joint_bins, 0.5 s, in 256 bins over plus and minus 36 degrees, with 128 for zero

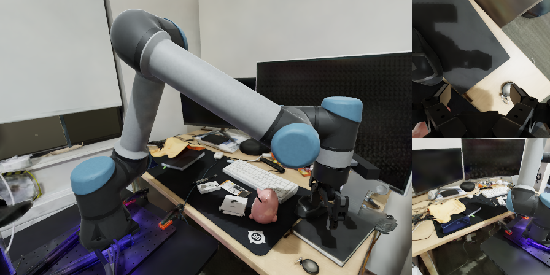R joints -253 -64 95 -120 -90 -15, 307 -556 109, 0 0 -100, -85 -53 0, 85. Camera -215 -576 487, 75 57 -33, 59 -81 -4

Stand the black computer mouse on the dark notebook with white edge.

148 136 104 144 128 94 254
